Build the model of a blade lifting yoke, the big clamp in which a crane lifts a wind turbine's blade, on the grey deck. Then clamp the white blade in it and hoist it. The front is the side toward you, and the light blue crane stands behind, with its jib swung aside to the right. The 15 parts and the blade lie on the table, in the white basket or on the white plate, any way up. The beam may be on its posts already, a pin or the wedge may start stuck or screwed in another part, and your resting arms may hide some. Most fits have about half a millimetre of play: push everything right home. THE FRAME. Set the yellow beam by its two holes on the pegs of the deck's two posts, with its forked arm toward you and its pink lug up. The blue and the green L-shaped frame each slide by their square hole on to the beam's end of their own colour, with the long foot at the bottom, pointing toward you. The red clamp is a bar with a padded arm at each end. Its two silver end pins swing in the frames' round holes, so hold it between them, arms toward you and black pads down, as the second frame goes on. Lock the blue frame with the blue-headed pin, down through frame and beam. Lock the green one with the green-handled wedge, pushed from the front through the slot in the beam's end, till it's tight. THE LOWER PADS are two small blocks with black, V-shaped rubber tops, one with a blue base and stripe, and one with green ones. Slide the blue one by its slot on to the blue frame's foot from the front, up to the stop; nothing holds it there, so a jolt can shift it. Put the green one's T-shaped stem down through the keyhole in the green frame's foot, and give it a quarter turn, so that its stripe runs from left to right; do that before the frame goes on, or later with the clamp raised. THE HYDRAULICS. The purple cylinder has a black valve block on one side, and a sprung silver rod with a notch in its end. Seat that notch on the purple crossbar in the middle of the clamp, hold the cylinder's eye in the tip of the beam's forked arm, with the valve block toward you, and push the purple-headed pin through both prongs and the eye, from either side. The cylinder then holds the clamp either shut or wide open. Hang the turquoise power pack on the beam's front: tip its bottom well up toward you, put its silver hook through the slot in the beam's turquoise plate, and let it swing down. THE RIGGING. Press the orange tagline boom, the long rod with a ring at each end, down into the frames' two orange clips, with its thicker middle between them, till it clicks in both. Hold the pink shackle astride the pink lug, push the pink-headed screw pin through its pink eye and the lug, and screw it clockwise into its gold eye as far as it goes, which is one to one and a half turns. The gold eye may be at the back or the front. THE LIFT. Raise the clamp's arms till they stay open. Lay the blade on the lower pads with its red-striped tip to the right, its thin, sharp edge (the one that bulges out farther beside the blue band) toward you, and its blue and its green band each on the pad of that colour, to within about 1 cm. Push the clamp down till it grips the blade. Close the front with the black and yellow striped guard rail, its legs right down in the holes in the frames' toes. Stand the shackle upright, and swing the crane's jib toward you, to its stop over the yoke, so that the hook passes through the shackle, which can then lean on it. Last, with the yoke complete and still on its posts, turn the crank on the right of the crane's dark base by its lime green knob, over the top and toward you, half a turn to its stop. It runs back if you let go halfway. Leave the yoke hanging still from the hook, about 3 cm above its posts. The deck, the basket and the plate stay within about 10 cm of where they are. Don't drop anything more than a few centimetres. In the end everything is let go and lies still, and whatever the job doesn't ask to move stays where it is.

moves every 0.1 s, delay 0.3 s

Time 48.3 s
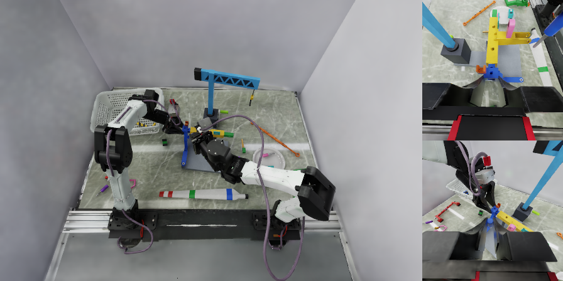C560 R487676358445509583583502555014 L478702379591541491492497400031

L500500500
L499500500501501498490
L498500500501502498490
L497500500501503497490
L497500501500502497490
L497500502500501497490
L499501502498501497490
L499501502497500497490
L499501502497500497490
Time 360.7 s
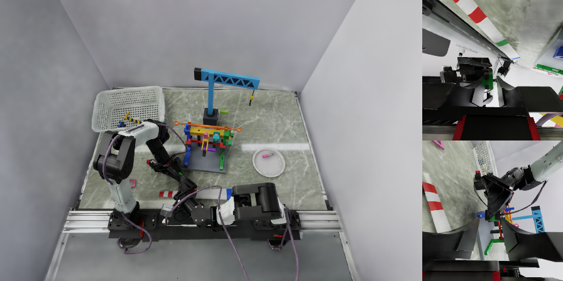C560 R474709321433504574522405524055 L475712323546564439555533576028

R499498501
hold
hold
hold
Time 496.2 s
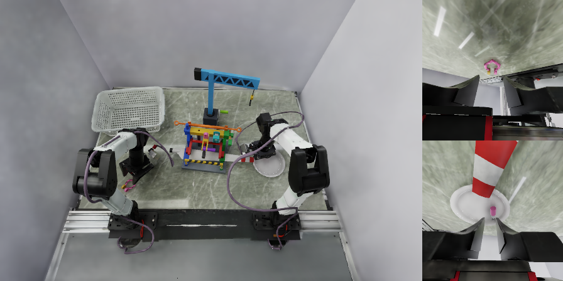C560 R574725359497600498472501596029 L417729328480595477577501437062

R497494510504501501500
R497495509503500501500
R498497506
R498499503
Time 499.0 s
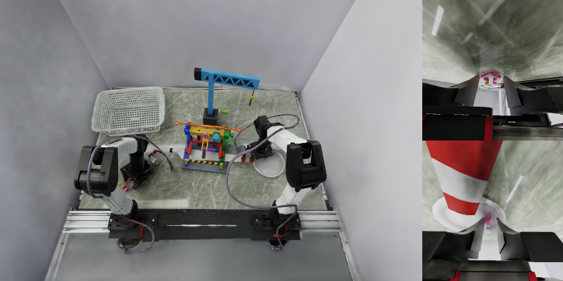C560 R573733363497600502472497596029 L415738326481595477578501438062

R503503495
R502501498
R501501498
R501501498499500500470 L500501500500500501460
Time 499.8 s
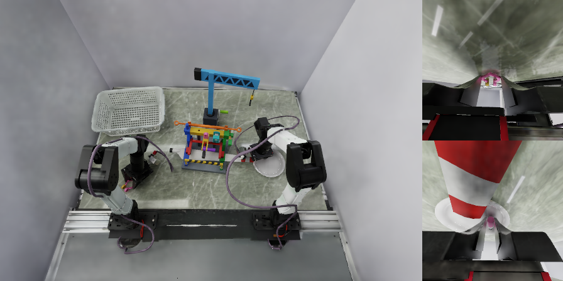C560 R574735361498600500472499596017 L415738325480595476578500437047

R500501498499500500485 L501500501501500500460
hold
hold
hold
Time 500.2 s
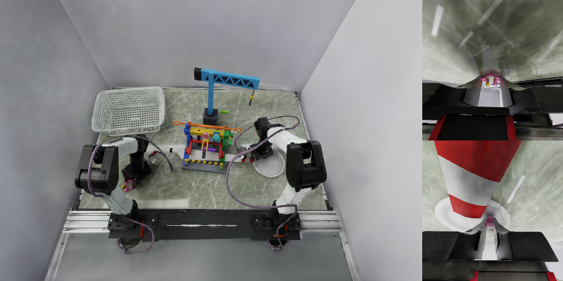C560 R574735361498600500472499596016 L415738325480595475578500437045

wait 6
R500495496 L500494497499500500490
R500490493497500500490 L500488495497500499490
R497479491498498502490 L502481496499501496490
R495469489499496503490 L505473497500503493490
R487457487504493507490 L510470500502505487490
R481447490510491511490 L514470503504507481490
R479450495512491511490 L514476504503507482490
R477454490512490511490 L517476504503507482490
R474460485510489511490 L520475506503507482490
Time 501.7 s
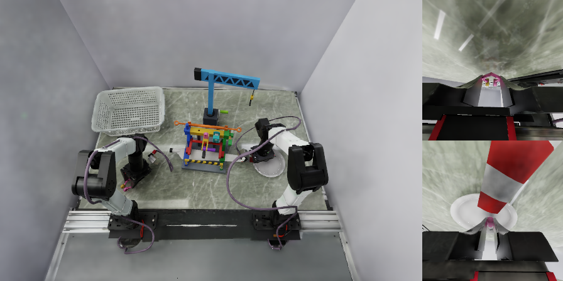C560 R573730356496600495469503595016 L416734325484596478576498435045

R471460482510488511490 L522472507504507481490
R464452480512487514490 L530466512506508478490
R459446478514486515490 L538461514508509476490
R452445477516485517490 L546455518508510474490
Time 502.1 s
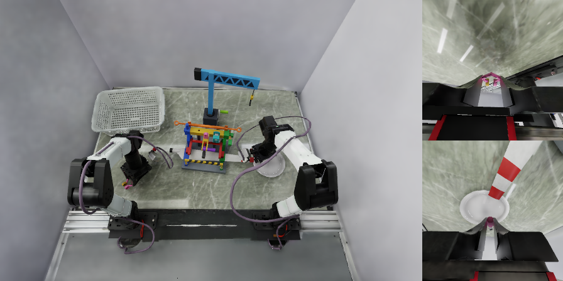C560 R569718353486599505462490592015 L420729326497598483571490430045

R449444478517484518490 L552452519509510473490
R447446481518485519490 L558450520508511473490
R446447484518486520490 L562449520508511472490
R449452489517488519490 L558452518507510474490
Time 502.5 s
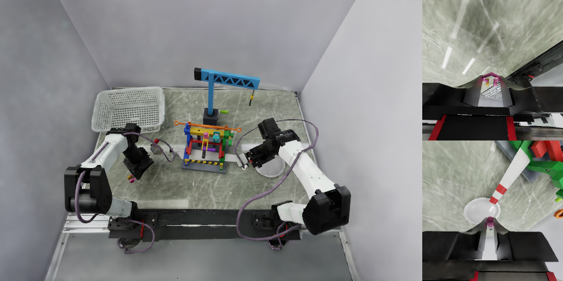C560 R558705346473595514452474584015 L428720332514599492564485425045

R452455495517490519490 L554457516506509476490
R455457500517492519490 L549462513504508478490
R465464504514495516490 L538472508502506483490
R465465503514495516490 L538471509502506483490
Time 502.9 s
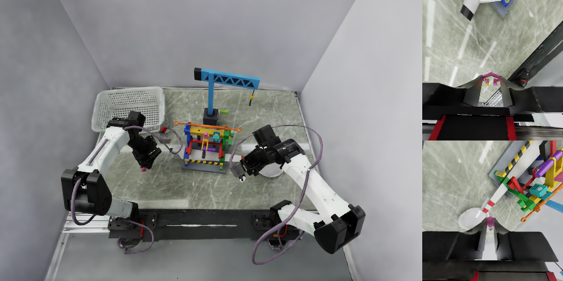C560 R545696338459589518443459571015 L443708340533594500552481417045

R464467502514494517490 L539468511503506483490
R459466500515491518490 L545463516504507481490
R467469501513494516490 L538469512503505484490
R466469503513493517490 L539469511503505483490
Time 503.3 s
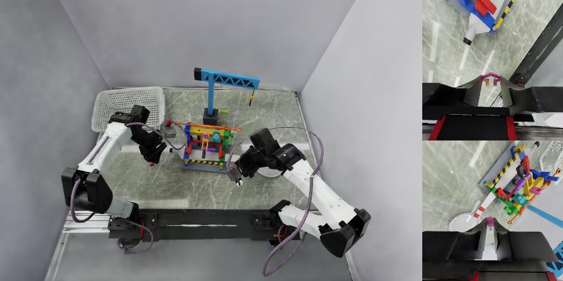C560 R537691337450583522441448562015 L452702343545589500544478413045

R464470502514492518490 L540468511503505482490
R460470501515490520490 L546463517506507480490
R466469501513492518490 L539467515505505483490
R465467503514492519490 L541466516506506482490
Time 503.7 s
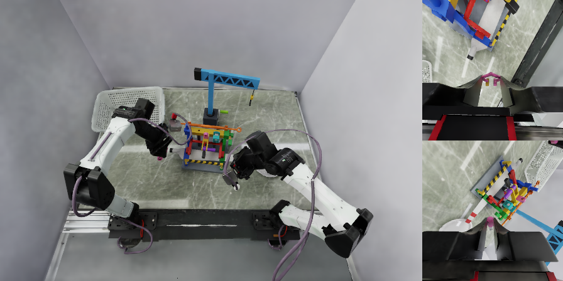C560 R529688336442578524441439553015 L461696347554584501537477410045

R463467503515490520490 L542465517506506481490
R460469501516488521490 L548461520508508478490
R460471501517487521490 L551459521509509476490
R460469502518486522490 L552458521510510475490
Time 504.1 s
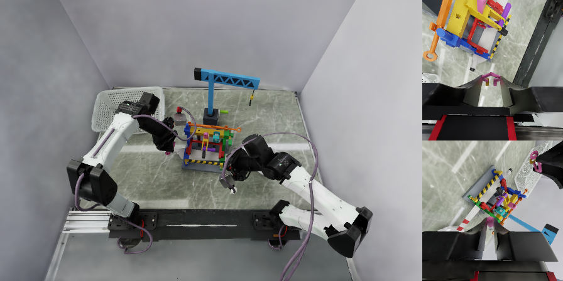C560 R522688335434571524443431545015 L469690351562578501530477408045

R462469503518486521490 L548459519509509476490
R465471504518487521490 L549458519510510475490
R466473506517487520490 L549457519511511474490
R471475505515489518490 L543460516510510476490
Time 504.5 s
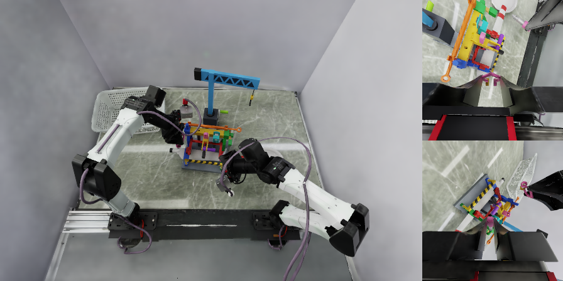C560 R515690335425563522446423535015 L481684357573568501521479405045

R473475506515490517490 L542461515511511475490
R474475506515490517490 L541461514512512474490
R479473506514492515490 L533465511510511478490
R480475507513492515490 L530470508509512478490
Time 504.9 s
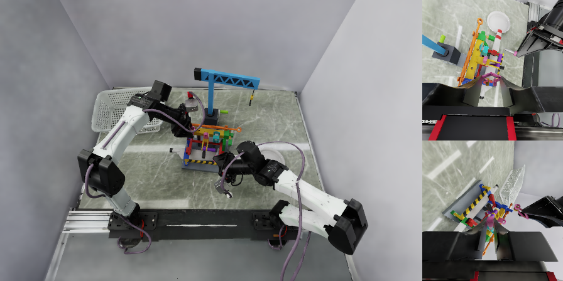C560 R509693336418554518450417524015 L491678362583556500512483402045

R481474508513492516490 L527476505508512479490
R482477509513492516490 L523480504508512479490
R483478508513492515490 L518485502508511480490
R485476506512494513490 L514488501507511481490
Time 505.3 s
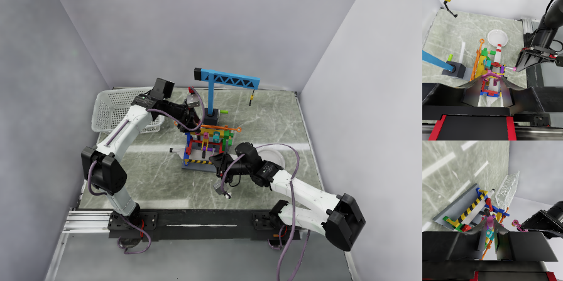C560 R505695337414549515454413517015 L498674366591542499504489401045

R488478505510495511490 L510488501507510482490
R490477503508496510490 L508487499507509485490
R492476502507497509490 L506488499506507487490
R494476502506498508490 L503489499505506490490
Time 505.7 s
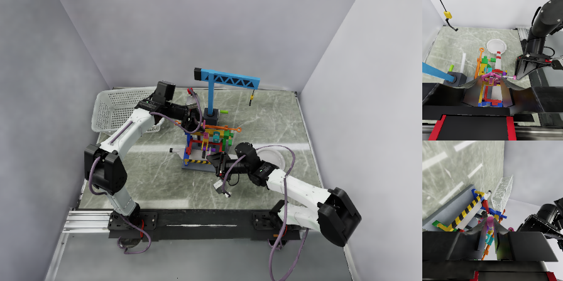C560 R503697338410543513458410510015 L502675367595531494496493400045

R494477502506498507490 L502489499504505492490
R494477502506499507490 L501489499504504493490
R495478502506499507490 L500491498503504494490
R496480502505499506490 L500493497502504494490
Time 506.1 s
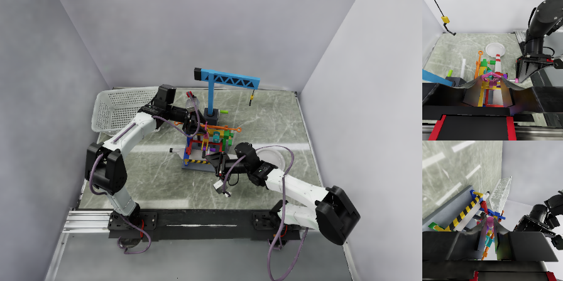C560 R502697339409541512460409508016 L504677366597525492493495400045

R497484501504500505490 L500489498502504494490
R498488501502500503490 L500486498503504494490
R499492501 L499486499503503495490
R500497501 L499486499503503495490
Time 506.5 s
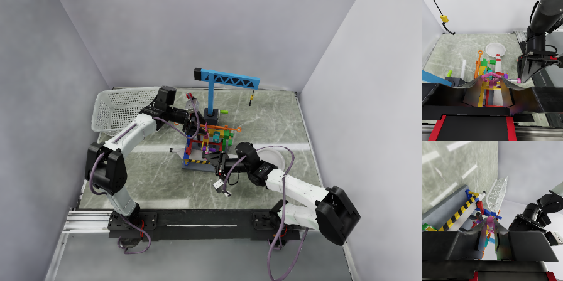C560 R501694339408537512464407504016 L504679366597524491492496400045

L499486499503503495490
L500488498502503496490
L500490497501503497490
L501492497
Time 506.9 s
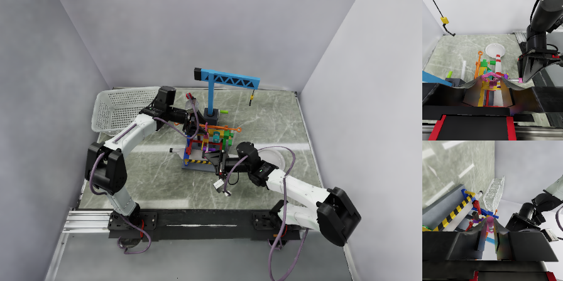C560 R501692339407535512465406502016 L504678367597522491491497400045

L500493499
L500494500
L500495501
R501502500 L500495502
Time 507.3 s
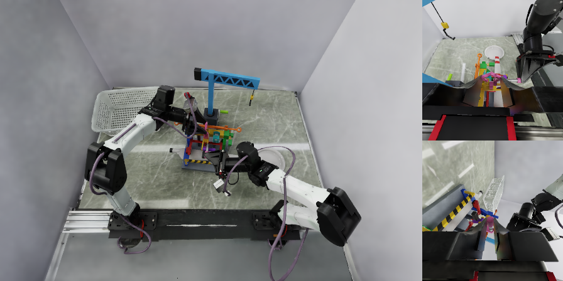C560 R500691339407534513466406502016 L504677366597519488489497401045

R500502499 L500496502
hold
hold
L499502499
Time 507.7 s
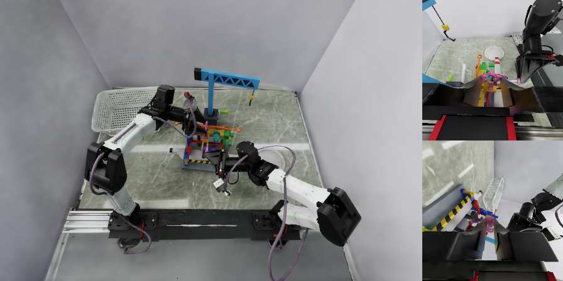C560 R500691339407534513466406503016 L504676366597519488488498401045

L499502499
hold
hold
hold
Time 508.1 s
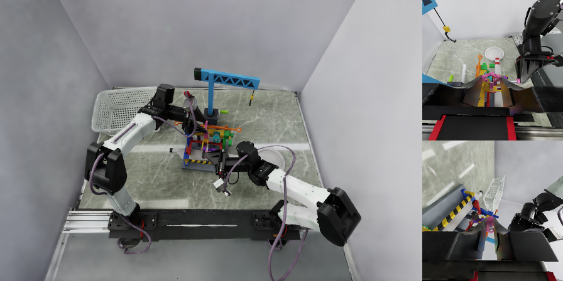C560 R501691339407535513465406503016 L504675366597519488488498401045

hold
L500503501
L500505500502500500490
L499507500
L499509500
L499509500
L499509500
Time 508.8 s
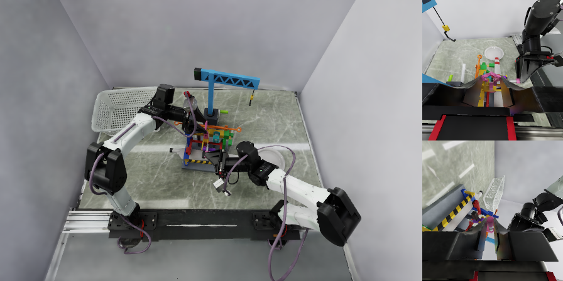C560 R501691339407535513465406503016 L504676366597519488488497401045

L500507500
L500506500
L500506500
L500506500
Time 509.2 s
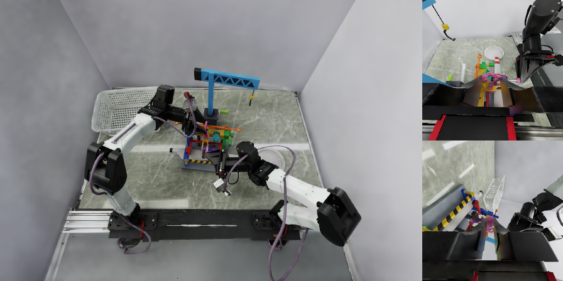C560 R501691339407535513465406503016 L504676366597519488488497401045

L500505501
hold
hold
hold
hold
